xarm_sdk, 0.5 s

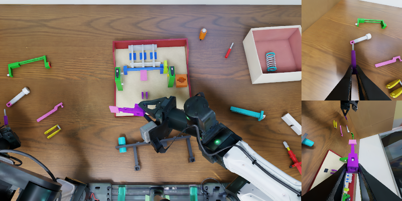R 236 44 211, 40 85 -34, 46 13 88, 26. L 207 507 70, 72 27 -64, 37 -93 2, 10. Camera 24 27 900, 32 0 -95, 0 -100 0
right.set_servo_cartesian([235.6, 43.7, 211.5, 110.9, -19.6, 147.4])
right.set_gripper_position(237)
left.set_servo_cartesian([207.5, 506.9, 70.0, 178.0, -50.3, 23.3])
left.set_gripper_position(93)

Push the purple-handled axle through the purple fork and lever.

right.set_servo_cartesian([245.4, 16.6, 168.9, 136.8, -43.9, 100.5])
right.set_gripper_position(134)
left.set_servo_cartesian([271.6, 384.0, 99.5, 189.3, -49.7, -31.2])
left.set_gripper_position(0)
